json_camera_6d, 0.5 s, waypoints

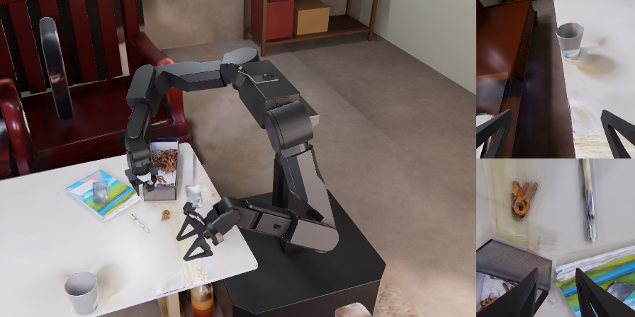R -337 116 1819, -2 80 61, -89 27 -38, 40. L -155 253 1455, -78 62 2, -30 -41 86, 99. Base. Camera 1214, 0 -83 -56
{"right": {"position": [-0.337, 0.116, 1.819], "rotation": [0.462, 0.542, -0.702, -0.887, 0.269, -0.376], "gripper": 0.040}, "left": {"position": [-0.155, 0.253, 1.455], "rotation": [-0.549, -0.666, -0.505, -0.299, -0.408, 0.863], "gripper": 0.099}, "base": [0.000, 0.000, 0.000]}

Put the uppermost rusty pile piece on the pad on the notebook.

{"right": {"position": [-0.263, 0.153, 1.795], "rotation": [0.555, 0.466, -0.689, -0.832, 0.310, -0.460], "gripper": 0.039}, "left": {"position": [-0.155, 0.253, 1.455], "rotation": [-0.547, -0.667, -0.505, -0.299, -0.408, 0.863], "gripper": 0.099}, "base": [0.000, 0.000, 0.000]}
